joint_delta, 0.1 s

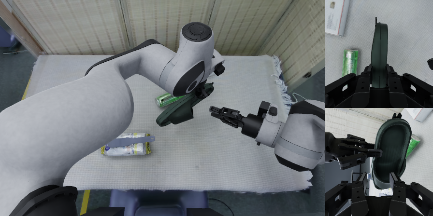R joints -11 -7 -13 -153 83 111 -110, 453 -224 241, 48 81 -33, 0 -37 -93, 42. L joints -10 24 -28 -100 6 129 -28, 541 -159 227, 3 -16 -99, -84 -54 7, 21. Camera 213 -28 869, 37 0 -93, 1 -100 1

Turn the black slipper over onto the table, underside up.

R486487503556387562597501 L451434513394610606428479
